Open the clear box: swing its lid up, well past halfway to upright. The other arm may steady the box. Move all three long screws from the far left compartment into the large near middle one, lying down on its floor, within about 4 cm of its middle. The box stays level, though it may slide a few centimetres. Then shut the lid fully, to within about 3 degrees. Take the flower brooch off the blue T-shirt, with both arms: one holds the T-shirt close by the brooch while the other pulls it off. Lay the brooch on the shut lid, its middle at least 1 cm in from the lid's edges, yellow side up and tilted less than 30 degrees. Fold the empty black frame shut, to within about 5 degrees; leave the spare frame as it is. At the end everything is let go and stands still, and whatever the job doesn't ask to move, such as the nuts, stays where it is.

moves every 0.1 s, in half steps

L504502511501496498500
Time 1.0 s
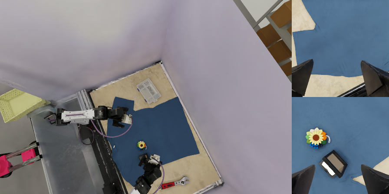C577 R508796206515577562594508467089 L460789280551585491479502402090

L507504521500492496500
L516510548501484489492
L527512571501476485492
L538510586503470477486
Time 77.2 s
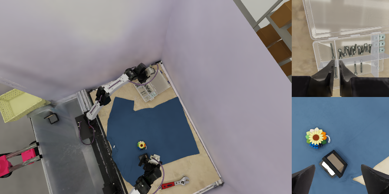C577 R508796206515577562594508467089 L503808362556582513542486410008

L487492522495510497500
L484502514496508500500
L484506505496506500500
L492504503498506499500
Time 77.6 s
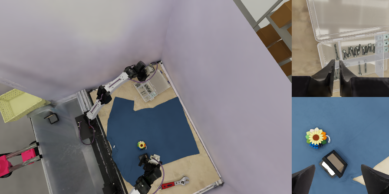C577 R508796206515577562594508467089 L502809364556582510540484410008

L491508505
L490514506
L491516509
L493506510
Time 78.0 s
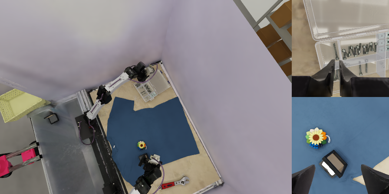C577 R508796206515577562594508467089 L502812364555583509539483410008

L496496513
L495494511
L495492511
L495492511
L495494511
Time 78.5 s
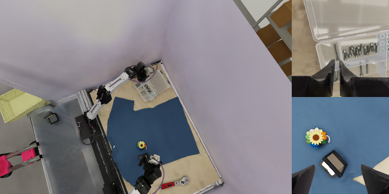C577 R508796206515577562594508467089 L502812364556583509539483409008

L496494509
L497494505
L499494502
L501494498
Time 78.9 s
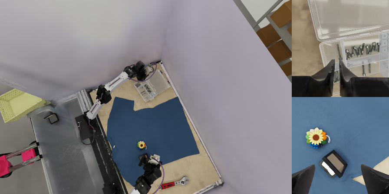C577 R508796206515577562594508467089 L501812365556582509538484409008

L502494496
L501496498
L501496498
L501496498
L501496498
L501496498
L501496498
L501496498
L501496498
L501496498
L501496498
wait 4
L503504499
L506514501
L513526500
L517532502
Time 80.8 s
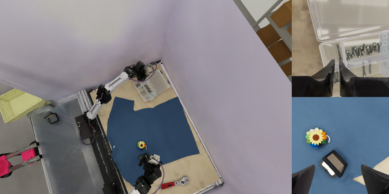C577 R508796206515577562594508467089 L502813366557582509538484409008

L517536502
L515544496
L512550493
L512554490
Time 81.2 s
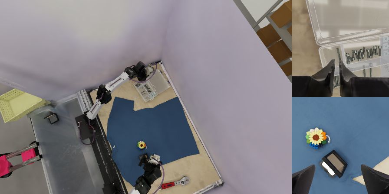C577 R508796206515577562594508467089 L503814366558581510538484409008

L512550490
L511548492
L511548492
L509542495
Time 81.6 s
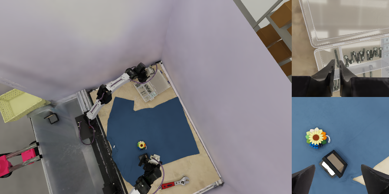C577 R508796206515577562594508467089 L504818364558581509537483409008

L508536497
L505532498
L503532499
L501534498
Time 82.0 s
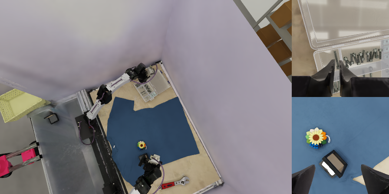C577 R508796206515577562594508467089 L505818365559580510537484409008

L501532498
L501532498
L499528497
L498518499
